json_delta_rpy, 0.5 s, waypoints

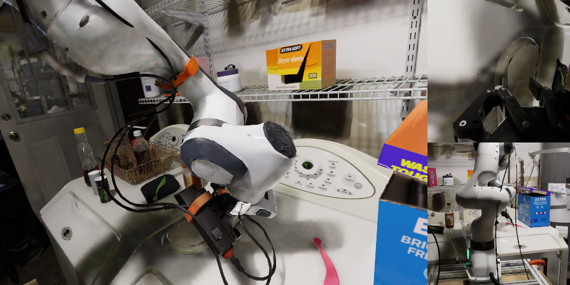R 474 -46 35, -8 65 -76, -7 76 65, 45. Camera 202 -486 412, 58 76 -29, 76 -64 -13

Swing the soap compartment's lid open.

{"arm": {"position": {"x": 4.1, "y": 12.1, "z": 8.0}, "rotation": {"roll": -0.2, "pitch": -1.0, "yaw": -1.4}, "grip": 0.51}}
